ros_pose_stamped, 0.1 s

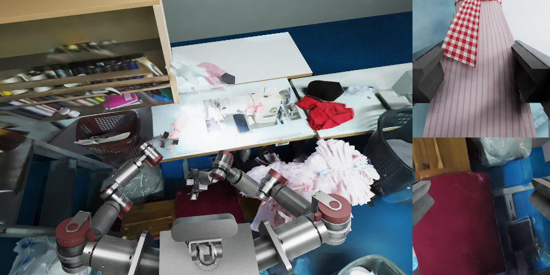R 326 73 106, 23 40 -89, 97 -10 21, 81. L 667 161 54, 60 -29 -75, -44 -90 -1, 49. Camera -120 -11 1279, 53 -2 -85, -9 -100 -3
right_pose: {position: {x: 0.3256, y: 0.0731, z: 0.1058}, orientation: {x: -0.706, y: -0.666, z: -0.230, w: 0.068}}
right_gripper: {position: 0.0814}
left_pose: {position: {x: 0.6675, y: 0.1614, z: 0.0545}, orientation: {x: 0.911, y: -0.212, z: 0.345, w: 0.077}}
left_gripper: {position: 0.0492}

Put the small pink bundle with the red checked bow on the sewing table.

right_pose: {position: {x: 0.3218, y: 0.0743, z: 0.1036}, orientation: {x: -0.705, y: -0.668, z: -0.227, w: 0.068}}
right_gripper: {position: 0.0826}
left_pose: {position: {x: 0.6763, y: 0.1646, z: 0.0531}, orientation: {x: 0.915, y: -0.191, z: 0.347, w: 0.073}}
left_gripper: {position: 0.0077}
